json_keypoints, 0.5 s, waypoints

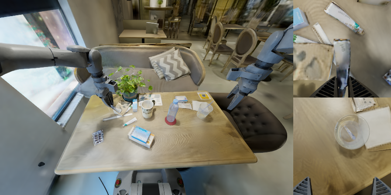R 472 -489 233, 0 0 -100, 88 -48 0, 94. L 524 272 151, -3 -4 -100, -95 30 2, 16. Base. Camera 58 23 685, 71 0 -70, -1 -100 0
{"right": {"points": [471.3, -489.3, 352.7, 421.8, -461.5, 232.6, 521.8, -516.5, 232.9]}, "left": {"points": [527.7, 276.6, 271.1, 506.8, 277.1, 151.6, 540.8, 266.2, 150.9]}, "base": [0.0, 0.0, 0.000]}

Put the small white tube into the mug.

{"right": {"points": [471.2, -489.3, 352.7, 421.0, -461.3, 232.6, 522.3, -516.9, 232.8]}, "left": {"points": [517.5, 138.6, 329.5, 530.3, 175.2, 214.8, 553.8, 152.5, 214.8]}, "base": [0.0, -0.1, 0.000]}
